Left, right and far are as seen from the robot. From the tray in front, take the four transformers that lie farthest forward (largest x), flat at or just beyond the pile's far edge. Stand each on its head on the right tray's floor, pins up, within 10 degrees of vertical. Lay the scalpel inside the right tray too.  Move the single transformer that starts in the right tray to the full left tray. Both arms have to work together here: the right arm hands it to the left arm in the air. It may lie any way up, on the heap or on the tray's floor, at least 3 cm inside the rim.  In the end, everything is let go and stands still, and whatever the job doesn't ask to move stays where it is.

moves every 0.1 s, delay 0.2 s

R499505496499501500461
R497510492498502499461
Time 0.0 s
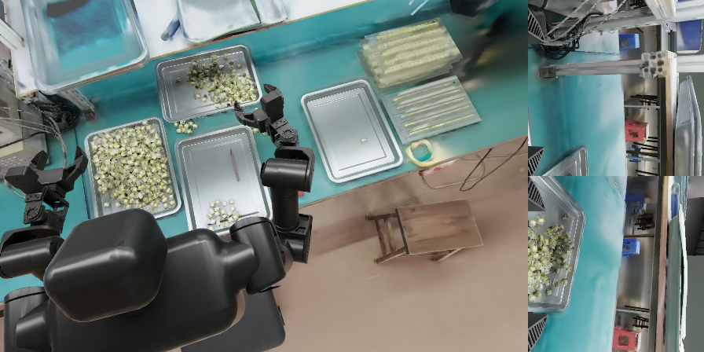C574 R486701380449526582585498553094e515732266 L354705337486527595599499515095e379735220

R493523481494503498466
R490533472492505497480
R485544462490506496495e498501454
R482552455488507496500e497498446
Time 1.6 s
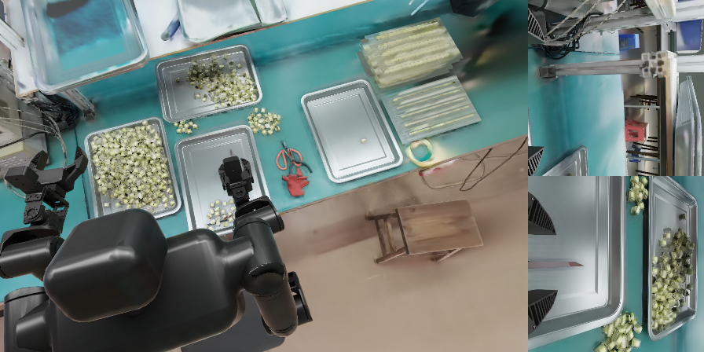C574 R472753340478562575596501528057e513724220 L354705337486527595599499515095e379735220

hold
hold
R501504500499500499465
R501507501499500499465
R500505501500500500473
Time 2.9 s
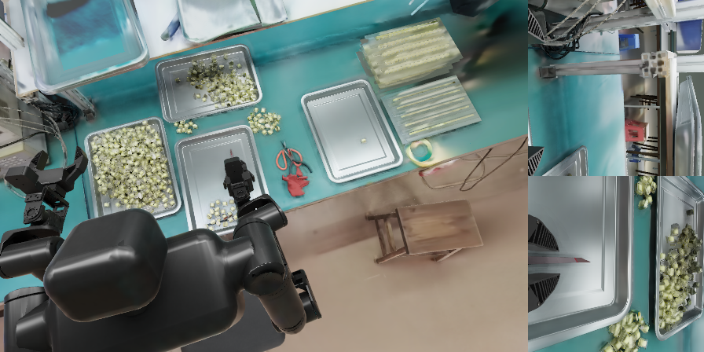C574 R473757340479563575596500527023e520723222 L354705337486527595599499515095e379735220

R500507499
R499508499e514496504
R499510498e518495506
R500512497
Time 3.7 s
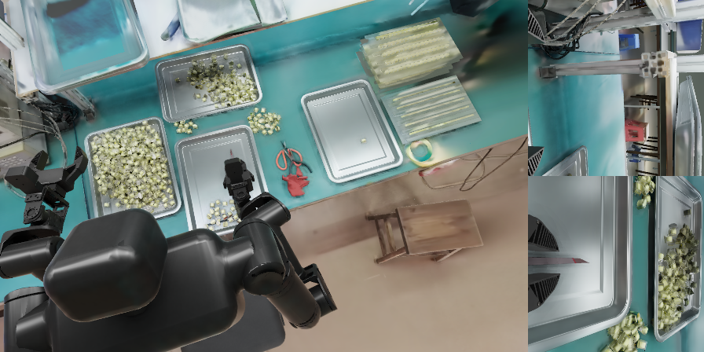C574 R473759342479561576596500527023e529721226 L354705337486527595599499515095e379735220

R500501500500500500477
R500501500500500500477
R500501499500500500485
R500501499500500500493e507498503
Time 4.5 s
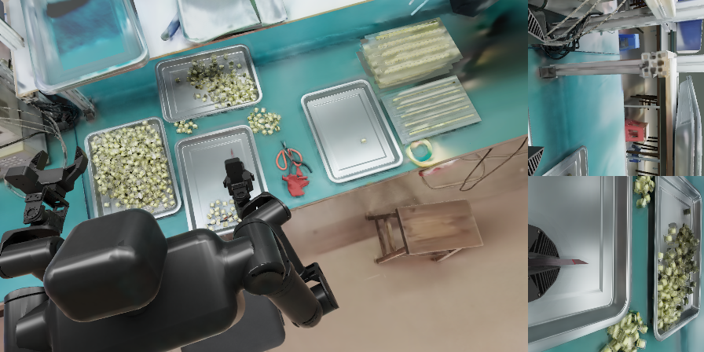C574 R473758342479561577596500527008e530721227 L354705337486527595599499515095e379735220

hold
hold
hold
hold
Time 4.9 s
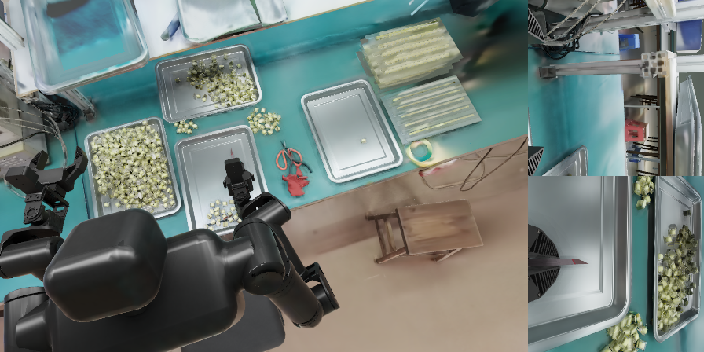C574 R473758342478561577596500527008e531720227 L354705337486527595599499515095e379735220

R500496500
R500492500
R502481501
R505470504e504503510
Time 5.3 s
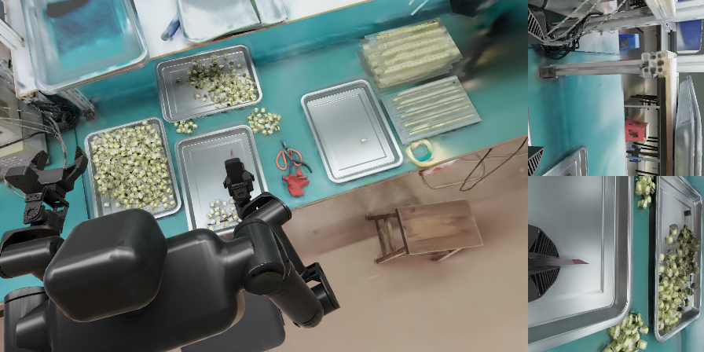C574 R473758341478562576596500527008e531720227 L354705337486527595599499515095e379735220

R519465509e512498510
R532468512503501500493
R551478513502502499493
R562487514502502499493
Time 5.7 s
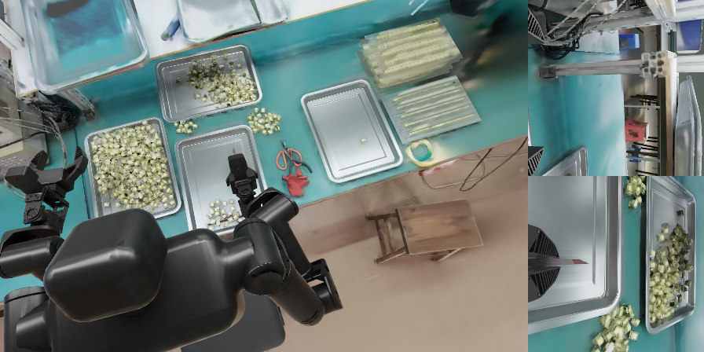C574 R477750341478562575596501528008e534719228 L354705337486527595599499515095e379735220

R571493515502503498493e532471489
R573496514501503499493e529471490
R574498514
R574497514
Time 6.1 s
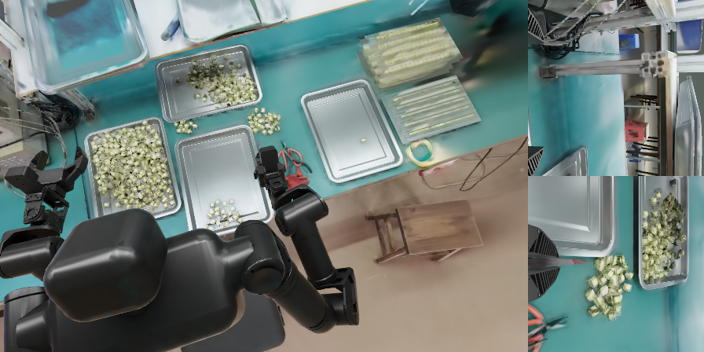C574 R498746346478562576596501527008e542713225 L354705337486527595599499515095e379735220

R573497513500503498493
R573497513500503498493
R571496514
R573497514e510494511
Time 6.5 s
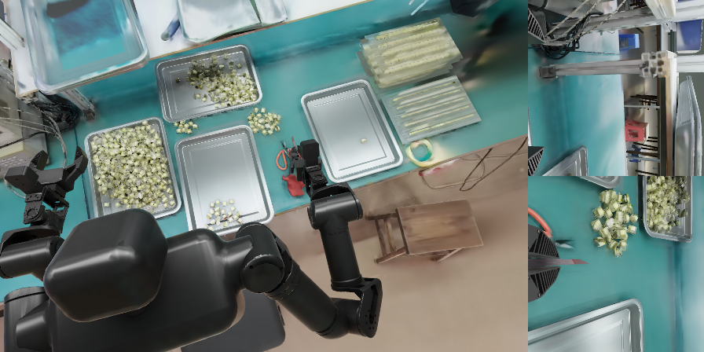C574 R531747351480563575597501525008e551703224 L354705337486527595599499515095e379735220

R572498514501502499493e510497515
R570496516502503500493
R570495515
R571496514501502499493
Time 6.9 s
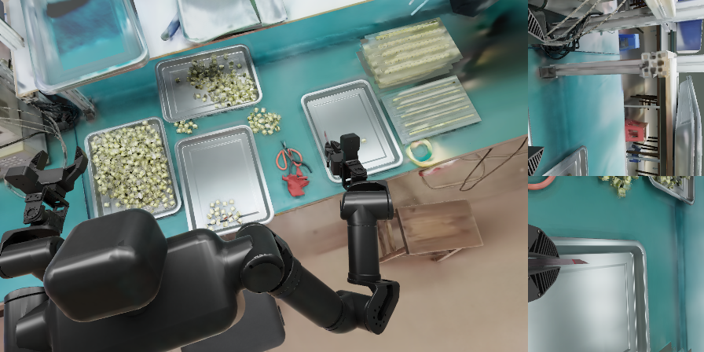C574 R560747356482563575597501523008e556699229 L354705337486527595599499515095e379735220

R570497514
R568498514500502500493
R558506512e508499535
R546514511e503504533
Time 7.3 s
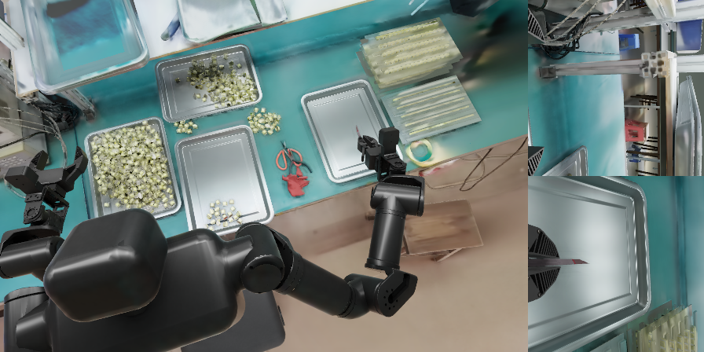C574 R589747361483563576598501521008e562695239 L354705337486527595599499515095e379735220

R527522508
R515524506
R504521503
R499514503
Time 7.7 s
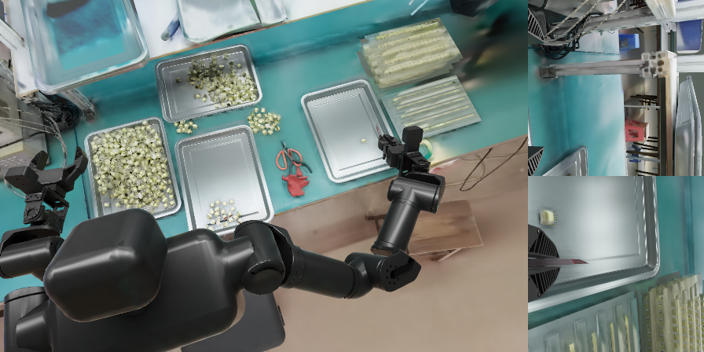C574 R606754364484563576598500520008e564695251 L354705337486527595599499515095e379735220

R497505504
R497502504
R497501502
R497501502
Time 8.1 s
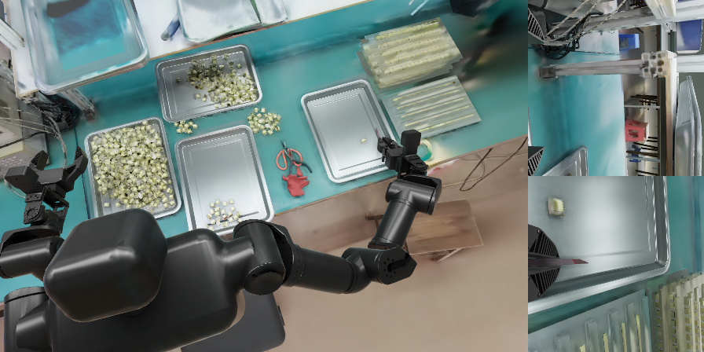C574 R607759364484563576598501520008e564697254 L354705337486527595599499515095e379735220

R497501501
R497501501
R497501501
R498501501
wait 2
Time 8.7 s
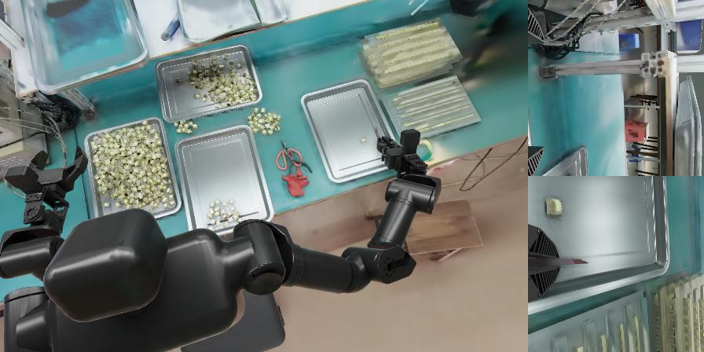C574 R607759365484563576598500520008e563697254 L354705337486527595599499515095e379735220

hold
R499500500500500500521
R499500499500500500521
R500498499500501500517
R501495500500501500507
R499489501499500499500
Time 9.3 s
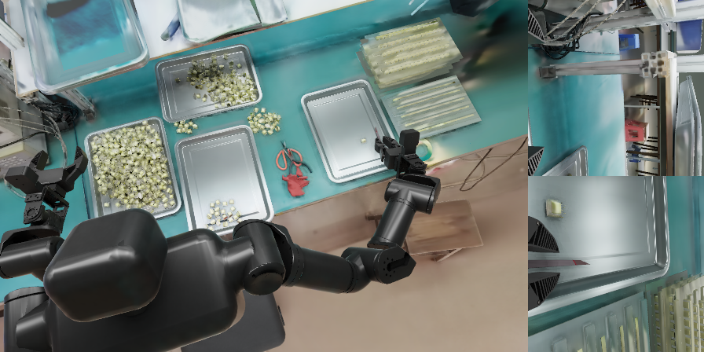C574 R606759365484563576598500520023e563697254 L354705337486527595599499515095e379735220

R498483502498500499500
R492481505493499498500
R486483506487498496500
R477487509480497494500
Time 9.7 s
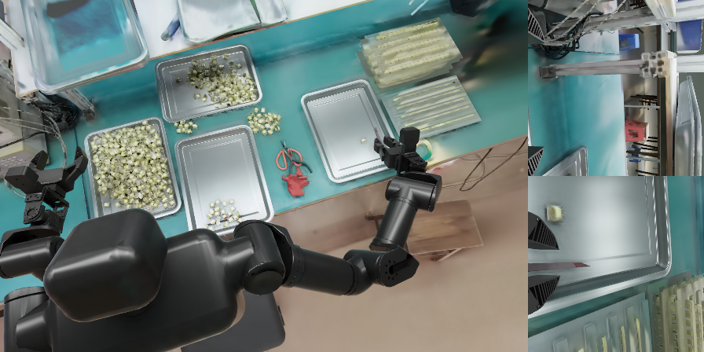C574 R606757364485566574598501519027e564695253 L354705337486527595599499515095e379735220

R472492510475497494500
R472495510477497494500
R477498508480497495500
R484499505487498497500
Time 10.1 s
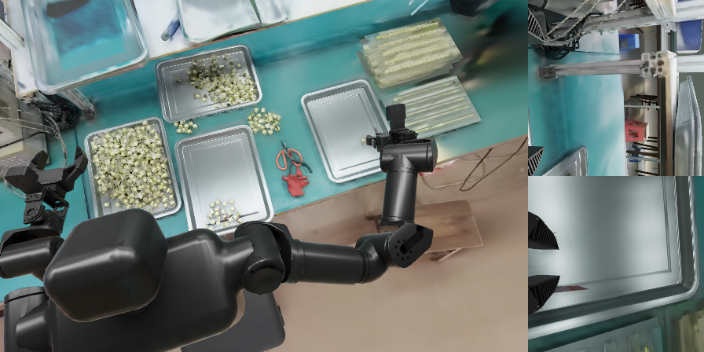C574 R596754366489588547598500521027e569682263 L354705337486527595599499515095e379735220

R492498504492499497500
R496500502496500499500
R499497504
R500498502
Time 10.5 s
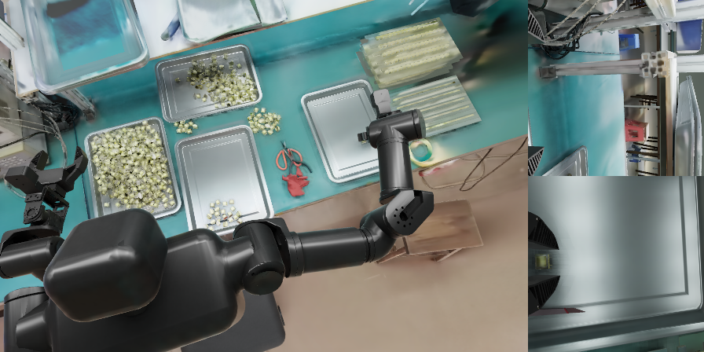C574 R591755366493595530597500523027e569674276 L354705337486527595599499515095e379735220

R499497503
R499497503
R499497503
R499497503
R499498502
R499499501
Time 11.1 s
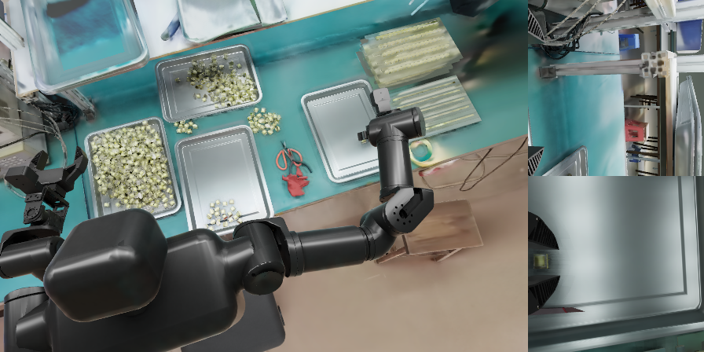C574 R591755367493595529597500523027e569673277 L354705337486527595599499515095e379735220

hold
hold
hold
hold
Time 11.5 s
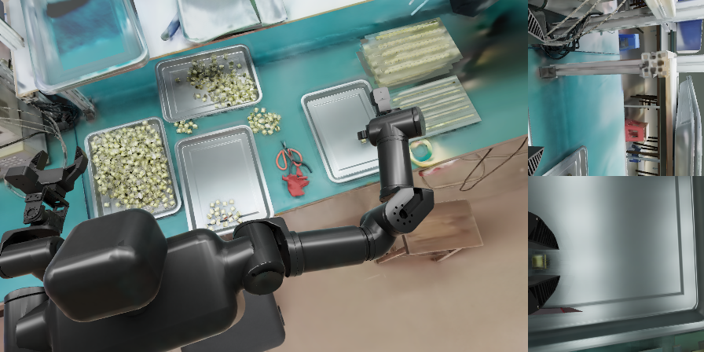C574 R591754367493595530597500523027e569673277 L354705337486527595599499515095e379735220

R499503501
R499505501
R499509501
R499513502
R500511500
R501506499
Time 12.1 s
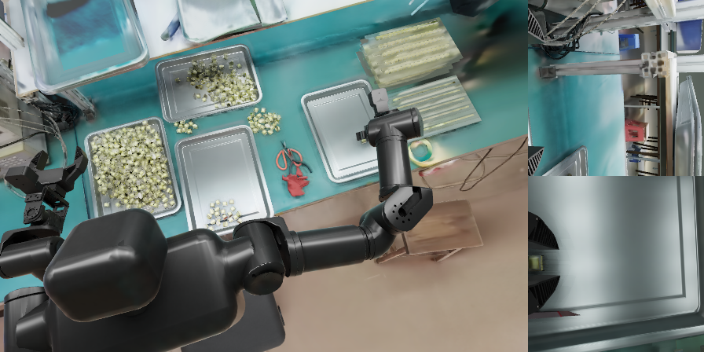C574 R590757368493595530597500523027e569673277 L354705337486527595599499515095e379735220

R500502500500500500473
R500501500500500500473
R500501500500500500481
R500501500500500500484
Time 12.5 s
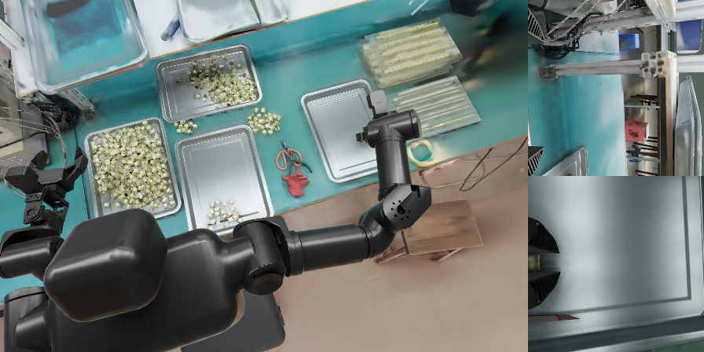C574 R590759368493595530597500523018e569674278 L354705337486527595599499515095e379735220

R500501500500500500484
R500501500500500500484
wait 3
R501496499
R501492499
R496483500501499501490
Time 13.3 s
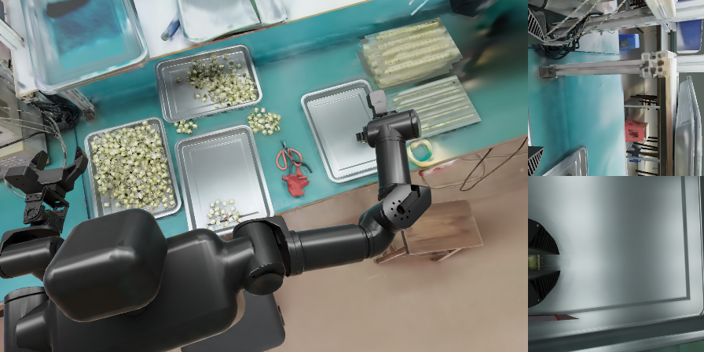C574 R590759368493595530597500524016e569674278 L354705337486527595599499515095e379735220

R491476500502498502490
R477470497506495506490 Le488498495
R466468494508493509490 Le485497494
R452471490511490513490 L500501499499502501460
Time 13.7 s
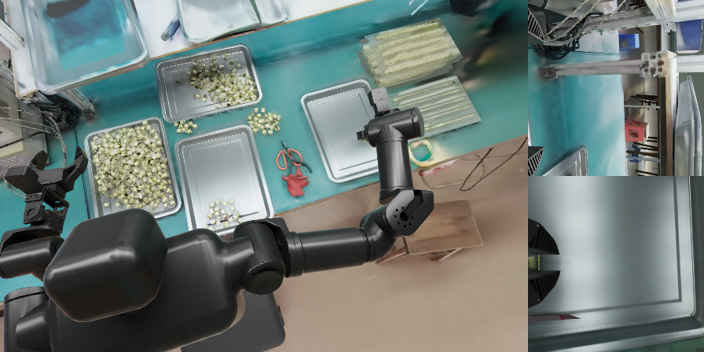C574 R587752367489594531597503526016e570675274 L355704337487527595599498514095e378735219

R442472490514488515490 L507500499499504501460
R439475486514488516490 L517499499499510501460
R436474486514487517490 L526498499499515502460e467491488
R436475485514487517490 L532498498499519503469e457486488
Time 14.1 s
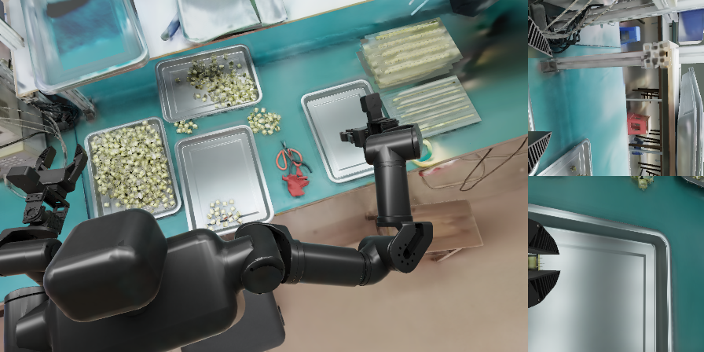C574 R566741362465584542590517541016e569683259 L358705337493528596600499508066e373733218

R437476485514487517490e483531473 L536500497498522503480
R437475485514487517490e480532477 L541500497497524503491
R435475486515487517490 L542498498497524503500
R435475486514487517490 L542498498498524503500
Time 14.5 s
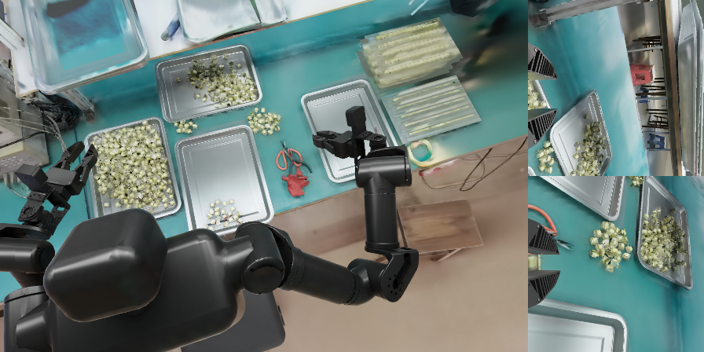C574 R539732355437562547574528561016e564694245 L375705336523531592597501476030e360729215

R435477485514487517490 L543498498498524503500e460475513
R436476484514487517490 L543499498497524502500e464474520
R436477483513487517490 L541498499498524502500
R435476484514486517490e471530500 L542498499498524502500
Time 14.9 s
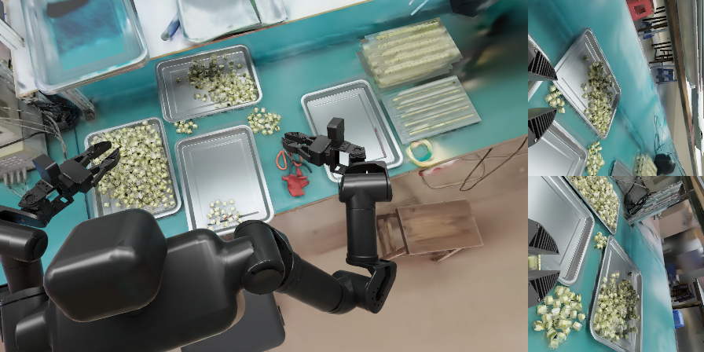C574 R512722349416533543553530579016e555705239 L394704334554535576581504441028e345721221

R435476483514486518490e468531504 L541498500498524503500
R435475484514487518490 L541497500498524503500
R435476484514487518490 L541497500497523502500
R435476483514487518490 L542496501497523501500
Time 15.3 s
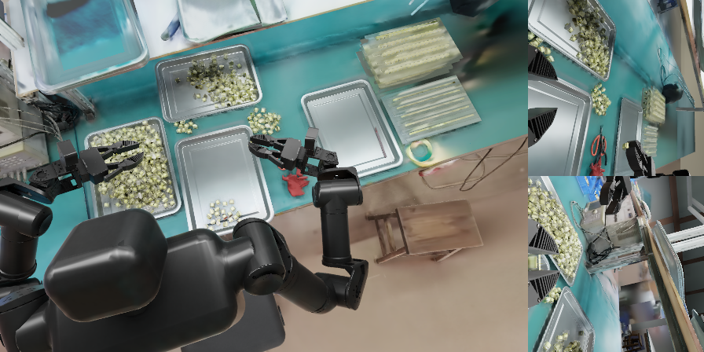C574 R485712342404502529529523593016e544716238 L414705332578540549552504414028e338712235

R437478483513487517490 L542496502498523501500
R446481486511488515490 L535496502498519501500
R454483489510490513490 L529496503498515501500
R469489493507494508490e494505516 L518496505499509500500
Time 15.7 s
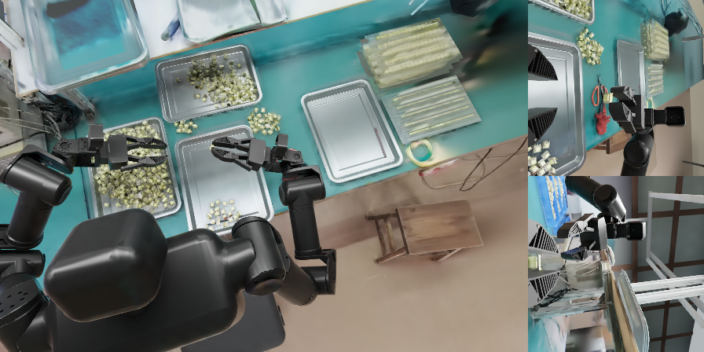C574 R459703334404474509507509599016e531726243 L432705330588545515517501401028e340706253

R481493495504496505490e506499512 L511495505500505498500
R492499498501498501490 L503496505
R497499500 L499496505499498498500
L497495505499497498500
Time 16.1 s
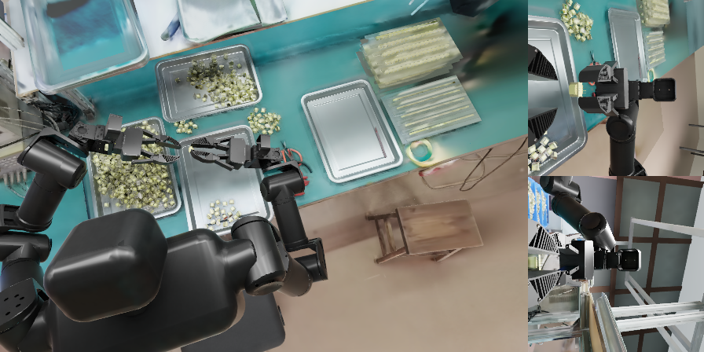C574 R448698331407463498498500600016e526729249 L440705330588547501500501400028e344702263

L498495504500497498500
L498495504500497497500
L498495504500497497500
L498498503
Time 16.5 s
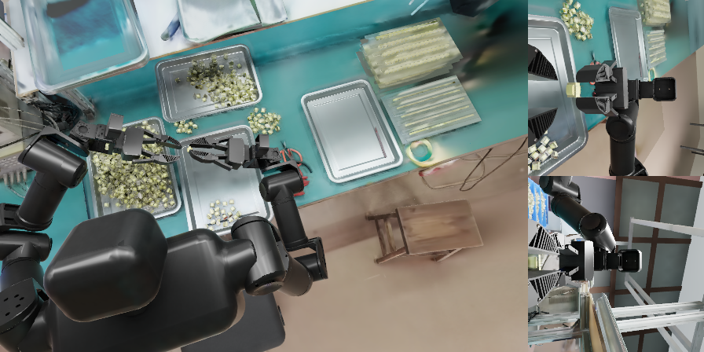C574 R447698331407463498498501600016e526729249 L440704330588547501501500400028e344702263

L499499502
hold
hold
hold
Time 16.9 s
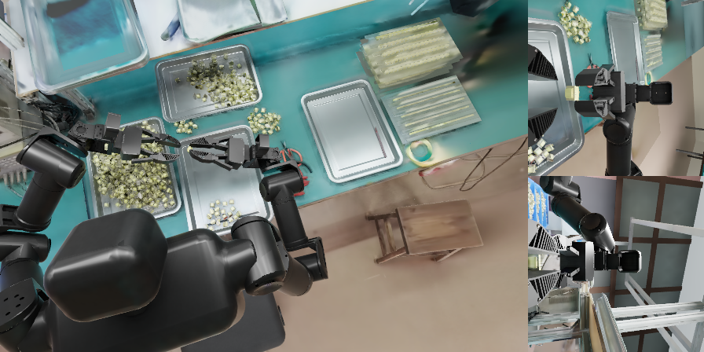C574 R447698331407463498498501600016e527729250 L440704331589546502503500400028e343702262

hold
L503501500
L505502500
L511505500
L515508500
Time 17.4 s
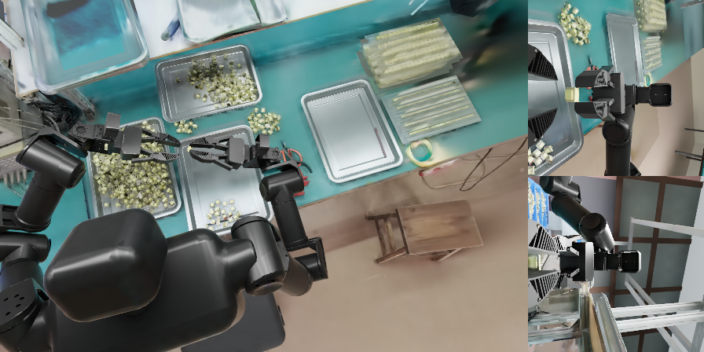C574 R447698332407463498498500600016e527729250 L440704331589545503503500400028e344702263

L517507499
L515506499
L510503500
L506502500
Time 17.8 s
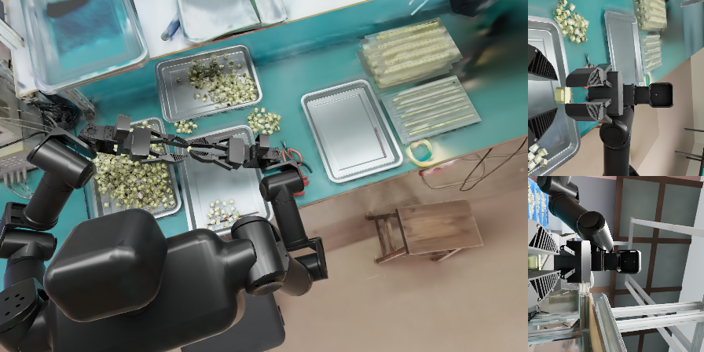C574 R447698332407463498498500600016e527729250 L446706332589545503503500400028e346704264

L503501500500500501471
L501501500500500501471
L501500500500501500481
L501499500500501500484
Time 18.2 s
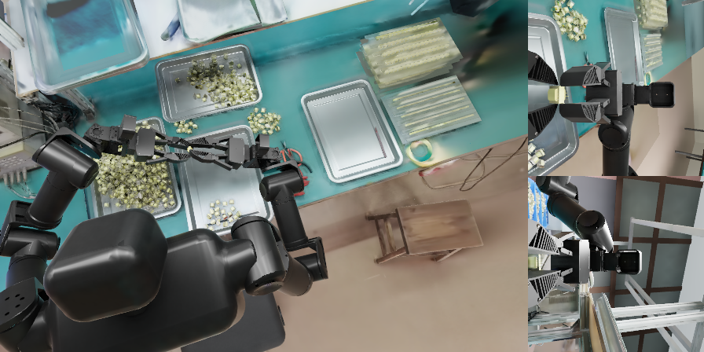C574 R447698332407463498498500600016e527729250 L448707331589545503503500400019e348704265

L501500500500500500484
L500500500500500500484
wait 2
R500500500500500500514
R500500500500500500510
R503501500500500500508
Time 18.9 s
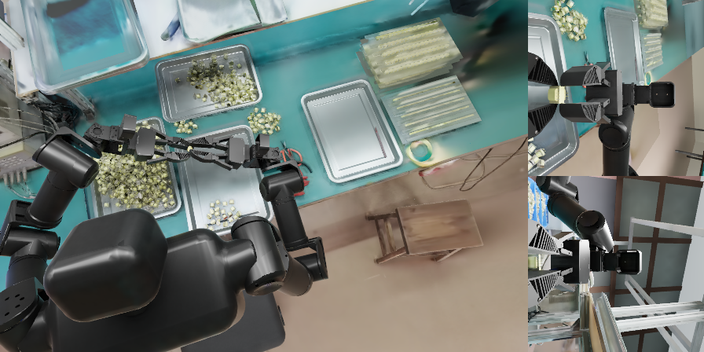C574 R448698332407463498498500600016e527729250 L448707332589545502503500400017e348704265

R505502500e513495503
R512506500500500498500e519492501 L495502498501500503490
R516511497500499496500 L490504496501501506490
R521517495501499490500 L478510493501502512490
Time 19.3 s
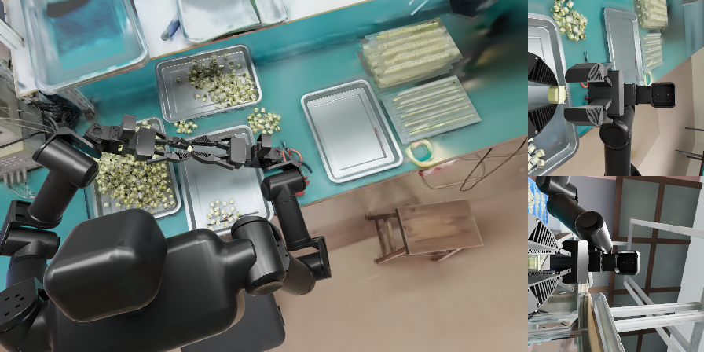C574 R449698331407463498497500600025e530727250 L447707332589546502503500400017e347703265

R523523493502499484500 L468515490502503517490
R523529488503498478500 L457519487503504523490
R521533484503497474500 L450522484504504528490
R521534483504497472500 L447522484504504529490
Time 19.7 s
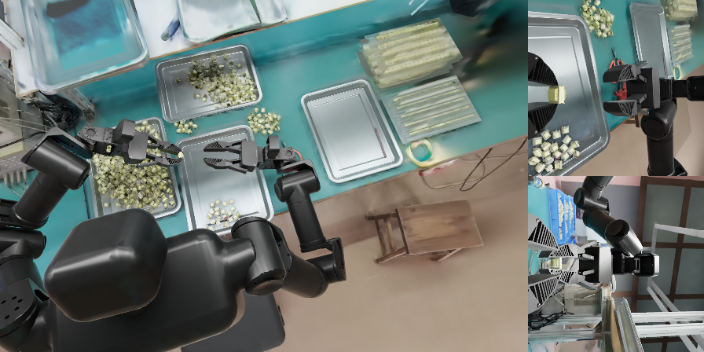C574 R457706328402480494495498600025e540721248 L437712328578563500499502400017e341696265

R521534483504497471500 L447523483503505529490
R521534482503497471500 L446524483503505529490
R521533482504497471500 L446523482503505529490
R520533482504496472500 L446523482503505529490
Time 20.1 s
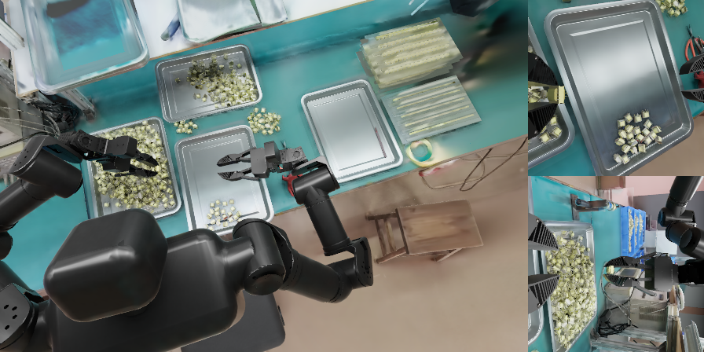C574 R466721322403522490489496599025e553709246 L414722321545589500491505400017e331681263

R520533482503496472500 L446523482503505529490
R520533482503497472500 L447524482503505529490
R520532481504496472500e514476503 L448524482502505528490
R517527483503496476500 L458525483501503522490
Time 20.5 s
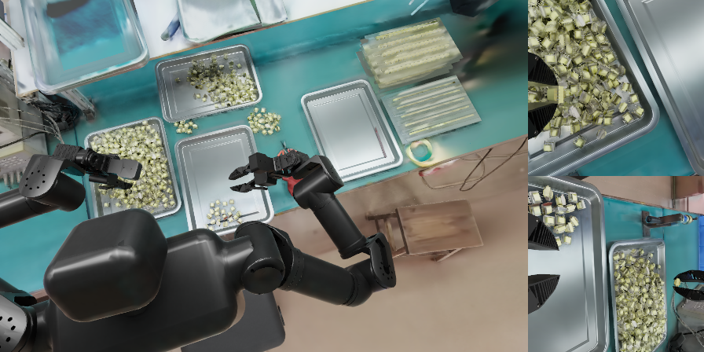C574 R475737315422561488483497598025e562697246 L391732315504600504483504402017e327669261

R513522485502497481500 L467527487501502518490
R508515489501498487500 L480525491500502511490e506491509
R504509491500498492500 L490523493499501505490e505496507
R502505496501499496500 L495514498
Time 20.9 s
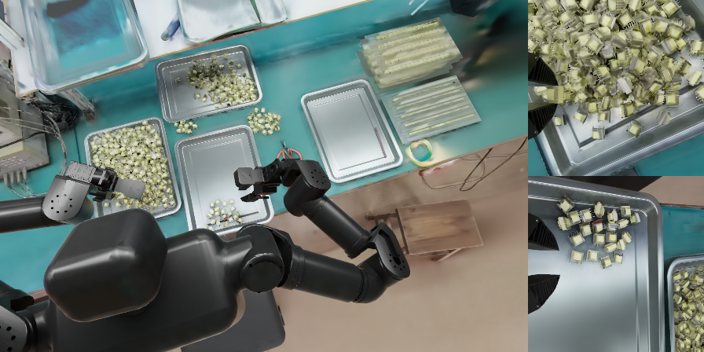C574 R482747309447584489478499598025e567689248 L376742310475596507478501403017e327663263

R500502498 L498510499
L500505500
L500502499
hold
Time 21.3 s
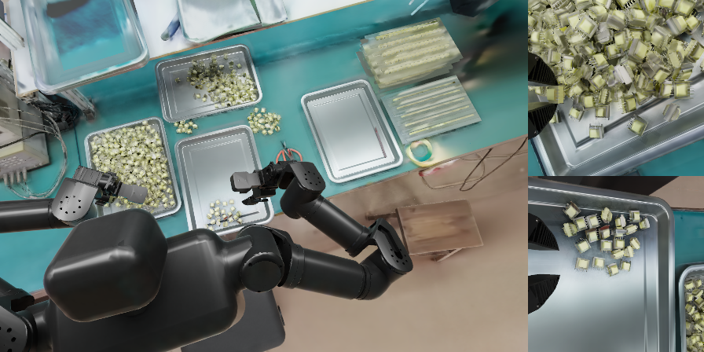C574 R483749308452587489477499597025e568687250 L374748309472596507477500403017e328662264

hold
L500503500
L500505500
L500507500
L500507500
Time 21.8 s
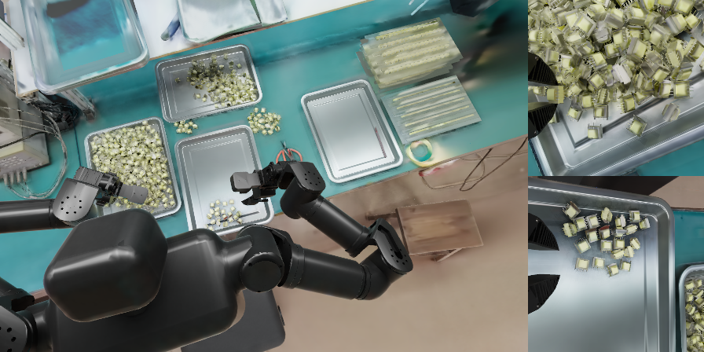C574 R483749308452587489477500597025e568687250 L374749309472596507477500403017e329663265

L499507500
L499506500
L500506500
L501507500
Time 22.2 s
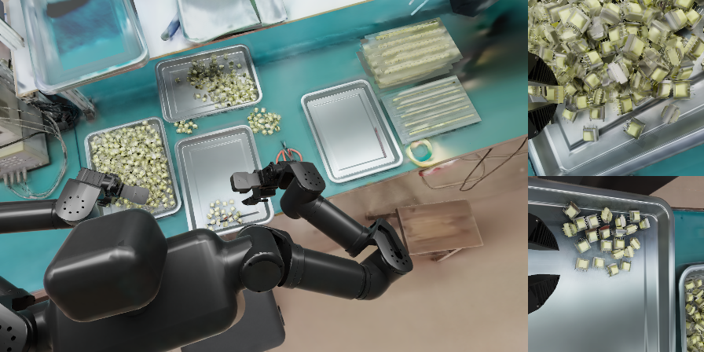C574 R483749308452587489477499597025e568687250 L374751309472596507477500403017e329664265

L500507499
L500507499
L499507500
L500500500
